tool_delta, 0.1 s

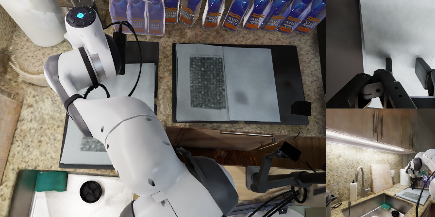R -218 826 371, -11 99 3, -1 3 -100, 31. Camera 850, 2 96 28, 100 -2 0

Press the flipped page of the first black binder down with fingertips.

R500502509497499498499
